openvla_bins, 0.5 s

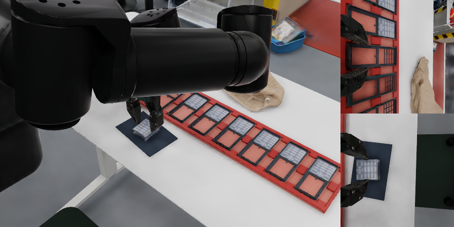R -66 33 1060, 1 74 67, -77 -43 48, 47. L -147 -112 1240, 47 17 87, 75 44 -49, 54. Camera 763, 0 -74 -67

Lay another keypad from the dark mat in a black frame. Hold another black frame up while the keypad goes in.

138 109 112 128 98 101 112 134 118 108 123 134 149 108
